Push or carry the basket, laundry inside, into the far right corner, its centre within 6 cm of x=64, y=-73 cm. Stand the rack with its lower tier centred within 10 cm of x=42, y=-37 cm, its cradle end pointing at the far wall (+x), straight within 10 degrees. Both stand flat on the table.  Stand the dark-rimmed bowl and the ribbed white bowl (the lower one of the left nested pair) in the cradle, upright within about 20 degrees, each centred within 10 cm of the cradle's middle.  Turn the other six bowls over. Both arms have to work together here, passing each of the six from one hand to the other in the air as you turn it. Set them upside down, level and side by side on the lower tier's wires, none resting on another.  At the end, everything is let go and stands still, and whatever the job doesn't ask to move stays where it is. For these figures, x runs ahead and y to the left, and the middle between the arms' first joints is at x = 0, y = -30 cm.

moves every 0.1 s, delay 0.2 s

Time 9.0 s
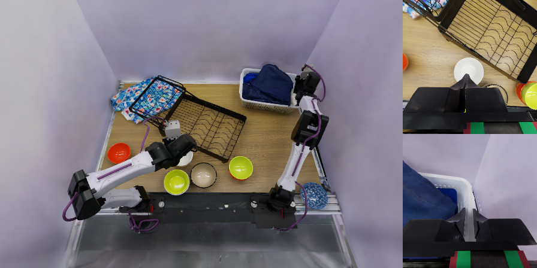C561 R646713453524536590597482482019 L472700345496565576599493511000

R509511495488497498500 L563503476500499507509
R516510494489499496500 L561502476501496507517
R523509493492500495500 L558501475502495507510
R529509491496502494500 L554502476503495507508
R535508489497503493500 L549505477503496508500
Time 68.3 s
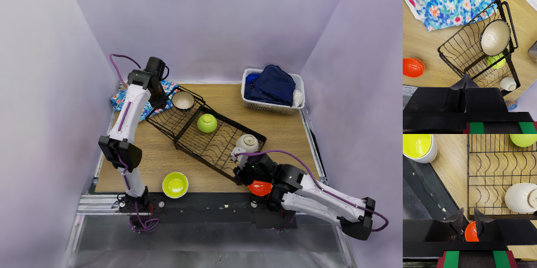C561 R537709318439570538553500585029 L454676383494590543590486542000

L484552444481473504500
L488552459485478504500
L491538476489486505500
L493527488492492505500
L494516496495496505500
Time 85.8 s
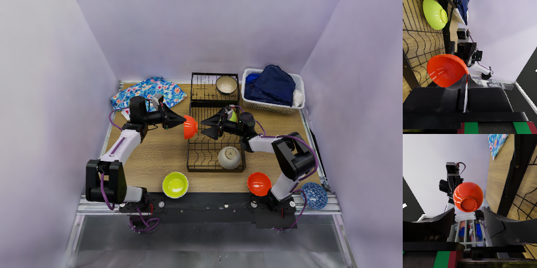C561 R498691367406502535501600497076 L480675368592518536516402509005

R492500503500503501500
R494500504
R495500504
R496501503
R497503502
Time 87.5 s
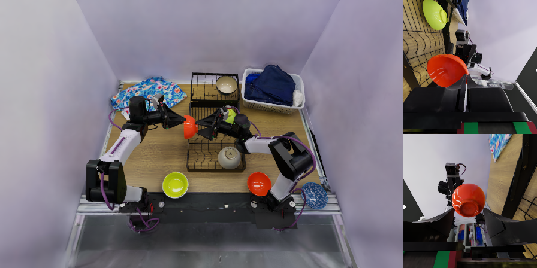C561 R493691367407501538500600498076 L480675368592518536516402509005

hold
R500500500500501500460
R500500500500500500460
R501500500500500500460
R500499498500500500460 L502501499
R500499498500500500460 L502501499
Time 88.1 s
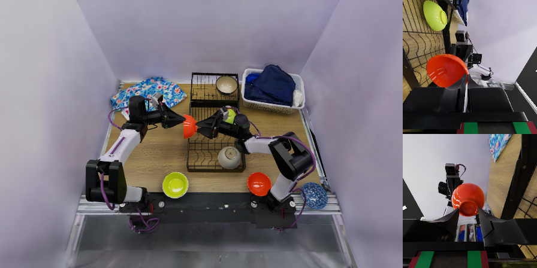C561 R493691367408501539500600497050 L479675368591518537516402508005

R500499498500500500460 L502501499
L502501499
L501501499
L501501499500500500526
L501501499500501500526
L501501499500500500523
R502499500
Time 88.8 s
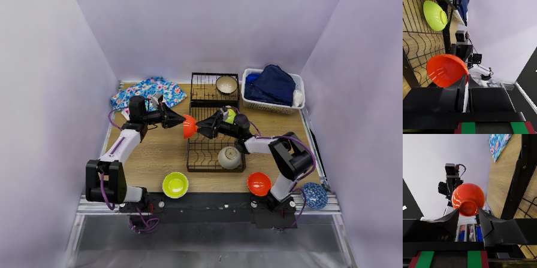C561 R493691367408501538500600497050 L480675368591518536516402508017

R503499501 L497501501
R503499501 L498501501
R503500501 L498501500
R509497501 L488502500
R514494501 L477503499
R520497502501499491490 L467507492501501504500
R523503504501498481490 L463510483502504508500
R525511504501496470490 L472514469504509515500
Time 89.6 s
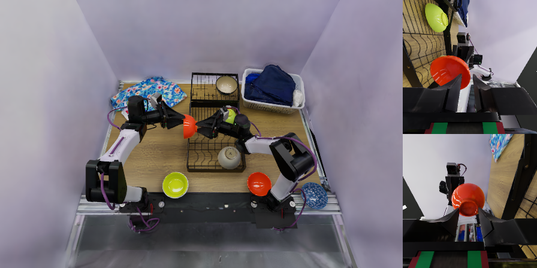C561 R494689367408501539500600498050 L477675369590518539517402508030

R524514505501494463490 L480515459507512521500
R527520505500493457490 L490521449508517527500
R532530502498493453490 L493528444507518532500
R537538499496493449490 L494532445507520535500
R541541498495494447490 L493533446507522537500
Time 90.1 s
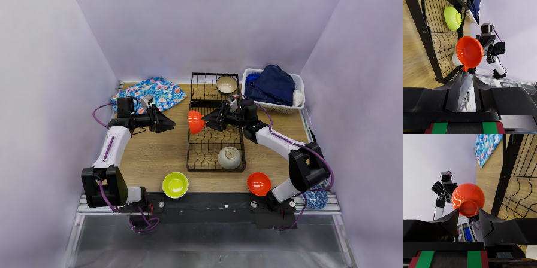C561 R503686372412527540531595504050 L467679362587534536538408497030

R543543499494494446490 L494531448507525536500
R545548499493495445490 L491529452507526536500
R547548497492495444490 L489526456507527535500
R547543494493494444490 L488525459507528534500
R545537494494494447490 L487522461506529533500
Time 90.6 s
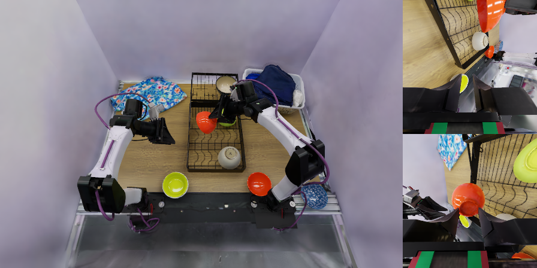C561 R516690377439568540576564506050 L467688346573565521568432472030

R545534495495494450490 L486521463506530532500
R542538495494496457490 L486519466505530531500
R538540496495496464490 L485517468505530529500
R528532495495497475490 L485517471505529527500
R519521495496497483490 L485517473504527525500
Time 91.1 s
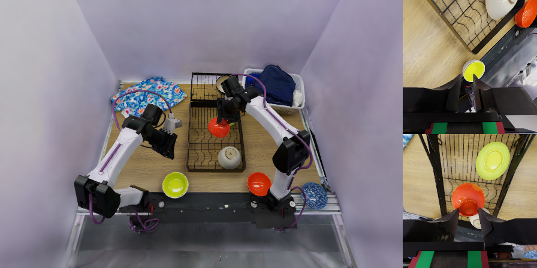C561 R528698378480591537598517509050 L466696333550587505570463439030

R512516494495498489490 L486522477502522521500
R509516492494498491490 L486529478500518518500
R507516492493498493490 L486525483498510514500
R505516492493498493490 L489515490499505509500
R504514492494498494490 L493505497500502504500
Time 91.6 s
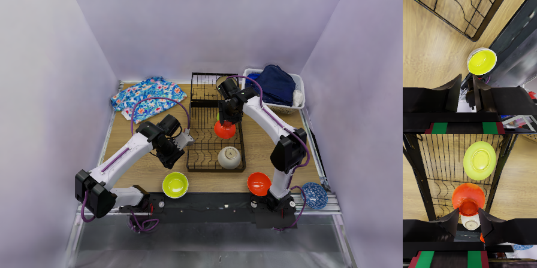C561 R533701379492592538599505509050 L465703325528596499554483417030

R503509495496498496490 L495503497499501503500
R501502497 L495503495498501503500
R501498500 L495503495497501503500
R500498501 L495503494497501502500
R500498501 L496503494497501502500
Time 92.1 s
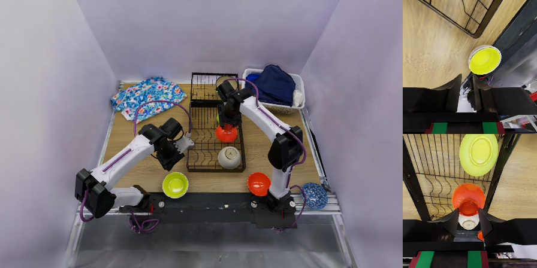C561 R534705377497595532599499512050 L464705325524597500552487416030

R500498501 L496503494497501502500
R500498501 L497501496
R500498501 L498501497
R500498501 L499501498
R500498501
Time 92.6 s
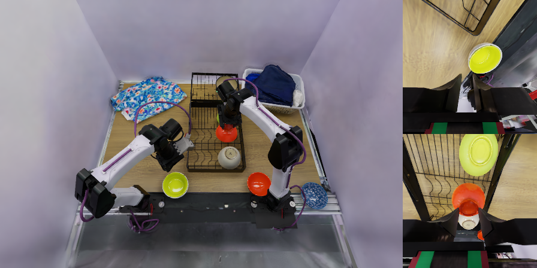C561 R534705377497595532599499512050 L463705324523597498551486415030

R500498501
R500498501
R500498501
R501509501501501500490 L502508499501500499495
R503519501502501499490 L504515497501500498495
R504528501502502499490 L506520496502500497490
R505528501503502499490 L509518499505499495494
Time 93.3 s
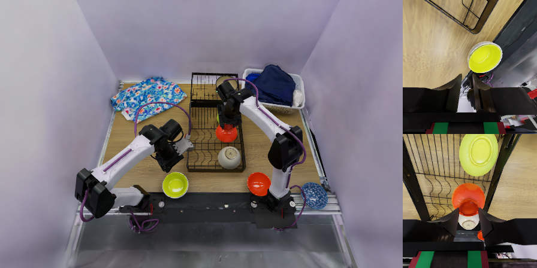C561 R535706377497595532599499512050 L462707323521598496551486415027

R502518505505502500490 L512514503506498494494
R500510507507502501490 L512513505506498494500
R499504507506501501490 L512511507506498495500
R500504504504501501490 L511510507505498495500
R500504502503501501490 L509504507505497495500
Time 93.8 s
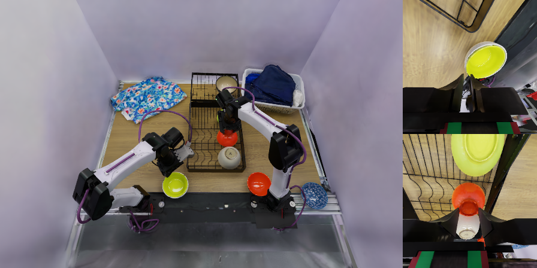C561 R536716376500595532599496511050 L463715319521598495550485415018

R500503501 L508500508505497496500
R501503499 L508497507504498496500
R501503499 L507497506504498496500
R501503499500501500518 L506497506503498497500
R501502498500501500518 L506497506503498497500
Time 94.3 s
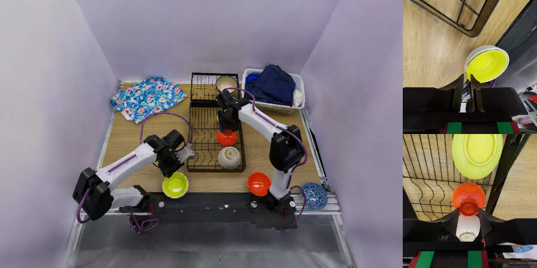C561 R536717377499594535599497511050 L464718320522597497550486415018

R501502498500501499517 L505497505503498497500
L504497503502499498500
L502498502
hold
hold
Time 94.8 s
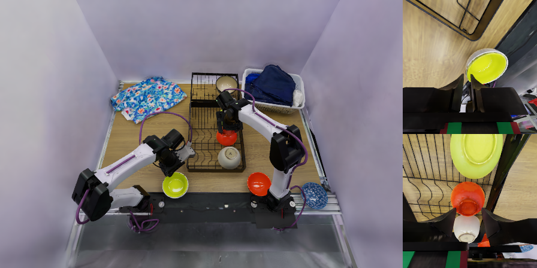C561 R537718377500594535599496510067 L465717321525597500551487415018

R498492500
R498486500
R499476500
R499466500
R498469501
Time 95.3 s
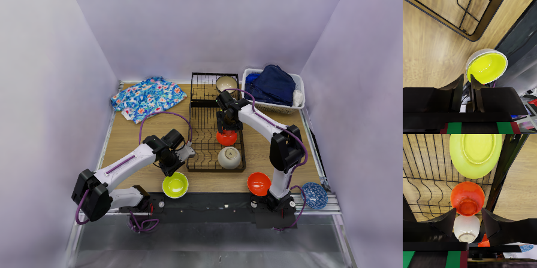C561 R537717377501594535599495510067 L465717321525597500551487415018

R500479499
R501489496
R501493497
R500493498
R499493500
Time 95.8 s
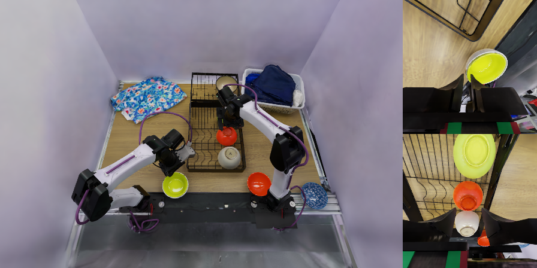C561 R537711377500593536599496510067 L465717321525597500551487415018

R499494500
R498495501
hold
hold
hold
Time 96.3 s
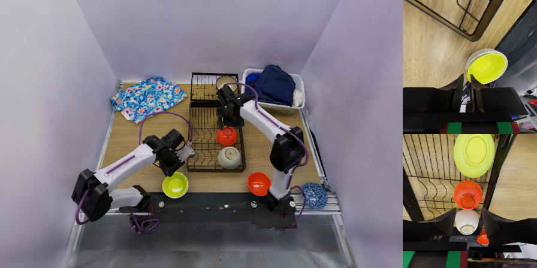C561 R536709377501594535599496510067 L465717321525597500551487415018

hold
hold
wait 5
L500499500500500500482
L501499500500500500482
L501499500500500500490
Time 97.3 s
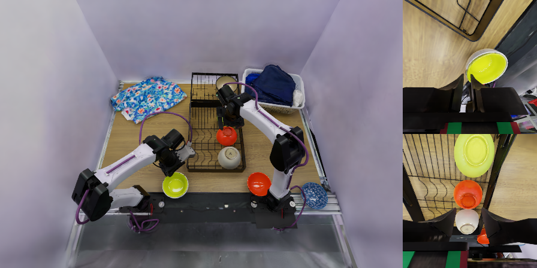C561 R536709377500594535599496510067 L465717321525597500551487415014

hold
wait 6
R501496500500504508500 L500487500
R502491501501507516500 L499474500
R504485501502511525500 L500461501500499499497
R507479499503514530500 L499456499500498499497
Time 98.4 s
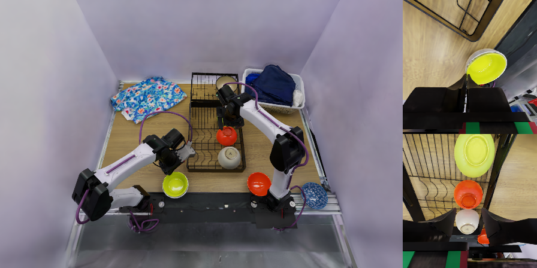C561 R536709377499594535600498509067 L465715321525597500551487415003

R506471500504515536505 L501460501499494496497
R500468501505514539505 L503465502498489493497
R498468501505512543506 L510475509497482487497
R497467501505511546500 L517481515496476480497
R496464501505509549505 L526484522496472474497
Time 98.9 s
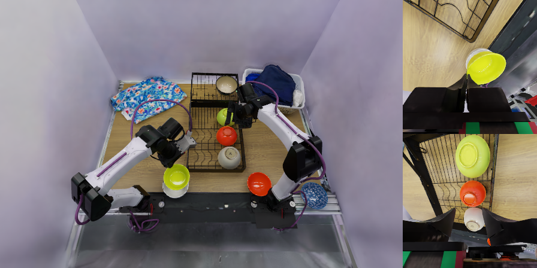C561 R540703377476588541595530491071 L468699324530595505554487417003

R495458502507506551500 L534483529498470468497
R495452503508502552505 L540481534499470463497
R496449502509498552500 L542481536498470460497
R498443500509491551500 L544480538496473457497
R499439497511486550500 L547477541495475455497
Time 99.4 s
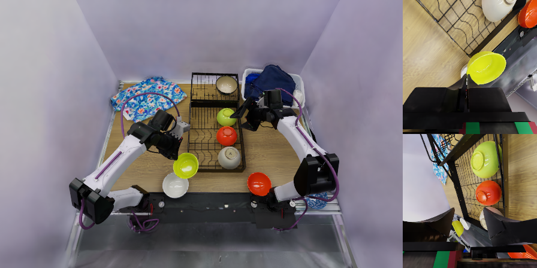C561 R542694378443564552563575478077 L474695333551585515573467440003

R499435494511480546500 L549473544494478453497
R499436490512476541500 L549469546494481451497
R493445488510474532500 L550465549494485450497
R488457486508475524500 L549464551493489449497
R489474485506480515500 L550461552492494449497
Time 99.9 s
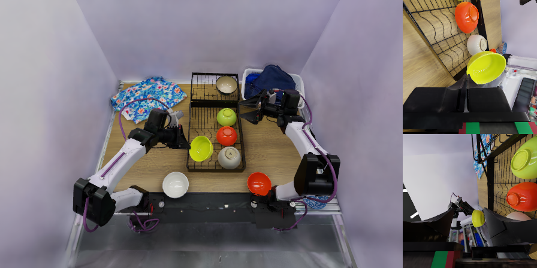C561 R542675381415519550516598490078 L487693346576558529565430469003

R494485486504487508500 L549456552492498448497
R496493487504491504500 L549451553493502448497
R498499489502494502500 L549449553493507447497
R498503491501495501500 L550448551493511448497
R499506492500496500500 L550443551494515449497
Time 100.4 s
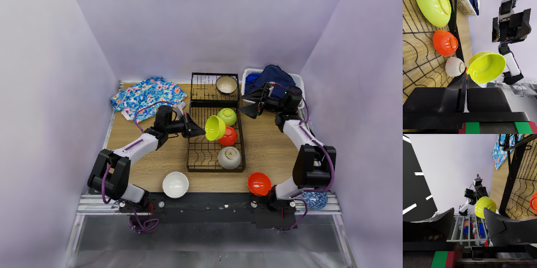C561 R540665380407501537500600497078 L503691363591525532530405491003

R499507494500497500500 L539441537500514457497
R499507496 L525446518504512466497
R499504498 L509456499506509477497
L496462487507505486497
L494465488509503490497
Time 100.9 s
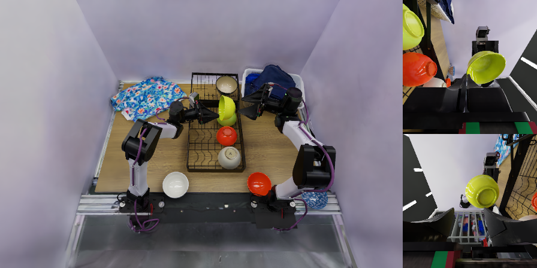C561 R540665378406500534500600498078 L518687382597493525491401505003

R501501502 L495473491508502493497
L496477493508501494497
L496480494508500496497
L496483496507499497497
L497487497505499498497
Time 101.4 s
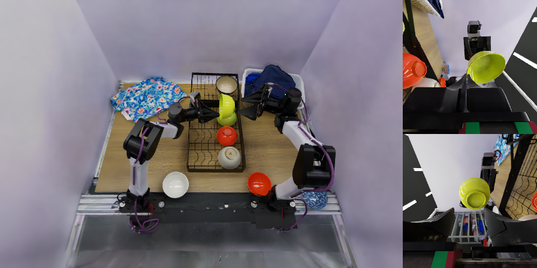C561 R539666378406500533500600498078 L517682380597484520483401503003

L498491498504499498497
L499497500
L500503501
L500505502
L500505502
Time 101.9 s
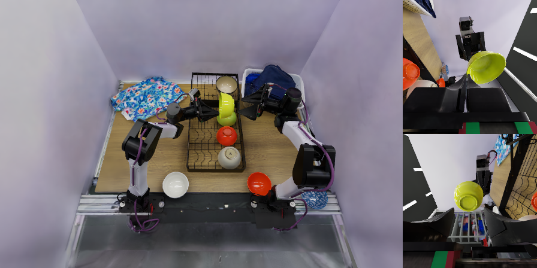C561 R539666378406500533500600498078 L517676378596480519480402497003

L500505502
L500505502
L500505502
L500505502
L500505502
L501505502
R495499499500502499500 L501505502
R490498498500503499500 L500504502
R485498498500503499500 L500504502
R481496496500503500500 L500504502
R483495495 L501503501
R486495495 L501502501
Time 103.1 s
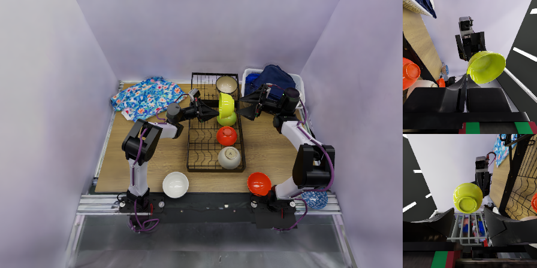C561 R537667379406501535500600497078 L517677378596480519480402497003

R490494495 L500502501
R492493494
R494493494
R496493493
R497492493
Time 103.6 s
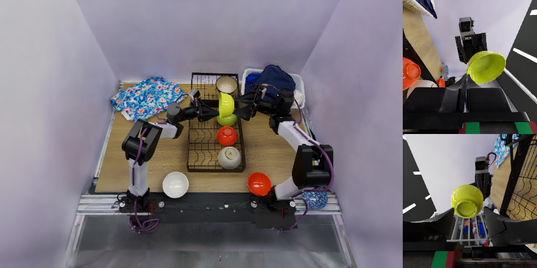C561 R533667379407502536501600496078 L517677378596480520480402498003

R497492493
R497492492
R497492492
R498493493
R499495495
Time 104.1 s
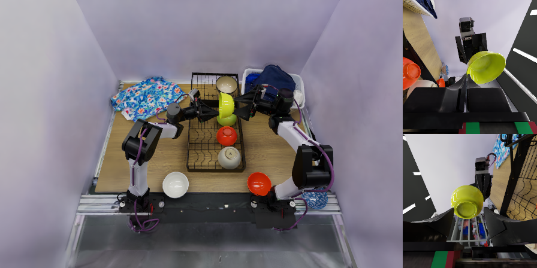C561 R532667379407502537501600497078 L517677378596480520480402498003

hold
R500502501
R500502501
hold
hold
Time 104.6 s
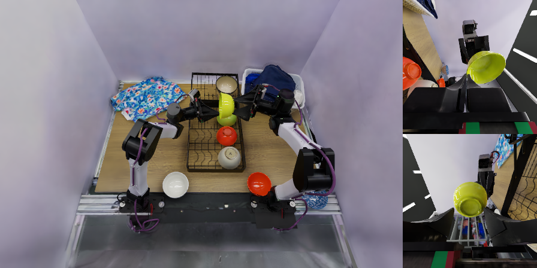C561 R532665377407501537500600498078 L517678379596481520481402498003

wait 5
R500501503
R500501505
R500501505
R501501505
R500500504
R501499504
R500499503
R501499503
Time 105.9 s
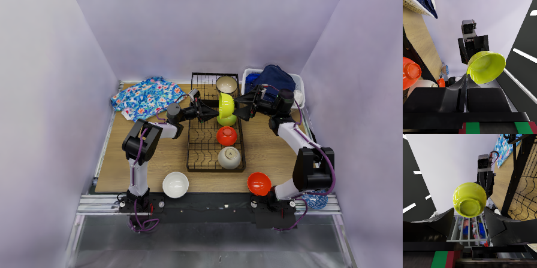C561 R532666377407501537500600497078 L517678379596481520481402498003

R501499503
R500498503
R501497502502500500460
R501495501502500500460
R501494501502500500460
R500495501502500499460
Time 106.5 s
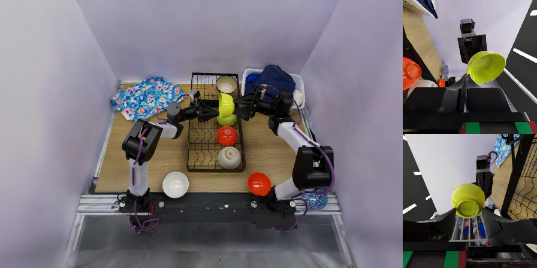C561 R532667378407501537500600496062 L517678379596481520481402498003

R500495501502500499460
R500496501502500500460
R501497500
R501498500
R501498500 L501501499499501501527
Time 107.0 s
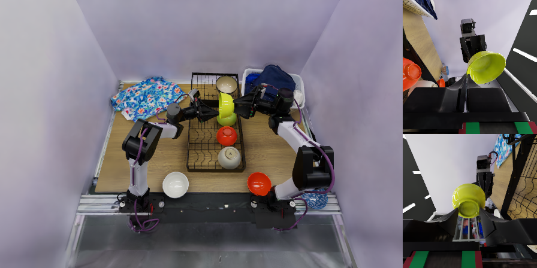C561 R532666378407502536501600497055 L517677379596480520480402497004

R500498500 L501501499499501501527
R500498500 L501501499499501501523
hold
hold
R500502499
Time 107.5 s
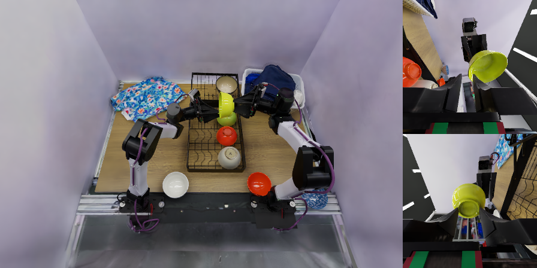C561 R532665378407500536500600500055 L517678378596480519481402497029

R500502499
R506499499 L489503500
R512496499 L478508500
R511496499 L470511494503499503500
R509497499 L464512489506497507500
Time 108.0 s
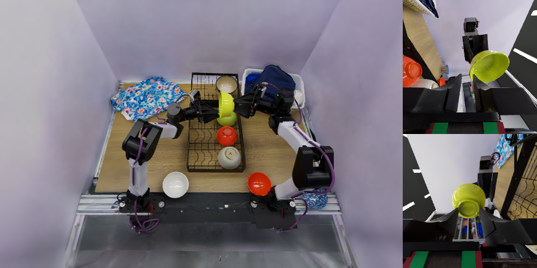C561 R532665379407500536500600499055 L517678378596481519481402499029

R503497497 L473512479512495514500
R501498496 L483505469520495519500
R488506496499498490490 L494506460526494526500
R475514497500497481490 L499517457528492531500
R463524495502496471490 L502533453526490536500
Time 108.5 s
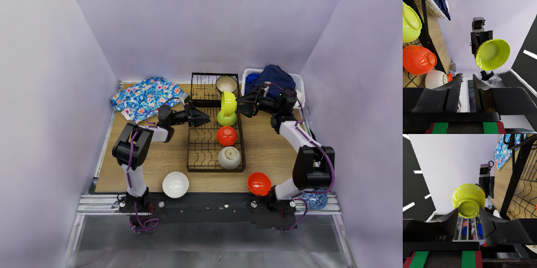C561 R535665379407501537500600499055 L506683374597492524494401491029

R455536491502495464490 L499544454524487539500
R456553487500496457490 L492551455524485541500
R460565486498498452490 L485552455524483542500
R467571480498498448490 L477551454525483543500
R473569474500498446490 L472550453526482543500
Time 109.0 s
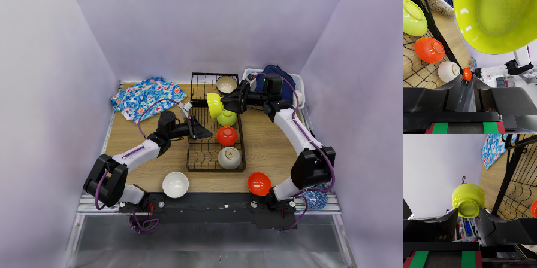C561 R519665379410526533530595508055 L508685352593517532530414459029

R482565468502497446490 L464549453526481543500
R488560465503497446490 L459549454527479543500
R496558461504497446490 L451547456527477543500
R501554459504497446490 L446544459528475542500
R508553457504498448490 L442541466528474540500
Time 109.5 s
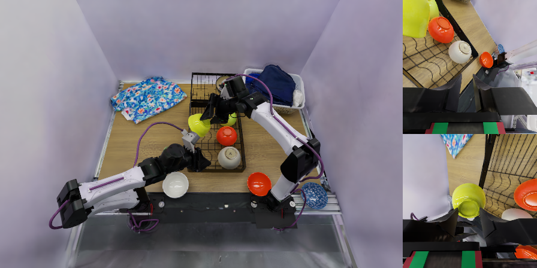C561 R504683368436571530576564513055 L504694324579539548562450439029

R513549457505498451490 L440537470529473536500
R518549463504499458490 L446529483528475527500
R519547469504501465490 L454524497526477518500
R519532483503503476490 L464512512520481508500
R519521492503504483490 L477496516514486499500
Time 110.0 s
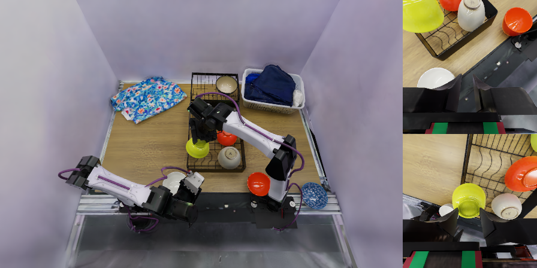C561 R499699351476593529596517523055 L492711300551554567579501439029

R519515497501503488490 L490486515510491494500
R518513497500502490490 L496486512508495495500
R516513496499501491490 L497489510508497497500
R515513495499501491490 L498490509507498498500
R514512495498501492490 L499491508507499499500
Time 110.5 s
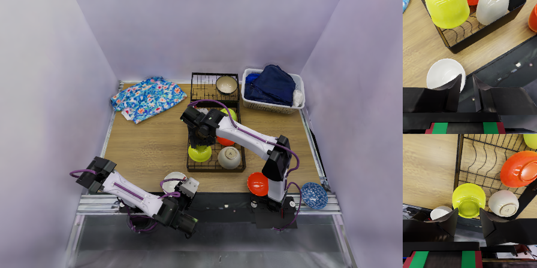C561 R501702349487593533597506521055 L485715301539549578587510451029

R509508496499500494490 L500493505505500499500
R504505497499500497490 L500496503503500500500
R501503498
R499502498
R498501499
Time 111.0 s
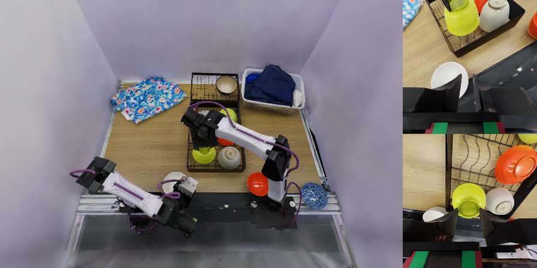C561 R505704348494594533598499520055 L485712303538544581587511453029

hold
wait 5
R497511498 L500509499
R494523496 L499517498
R493531495 L497523499
R489529497500500502490 L495528499
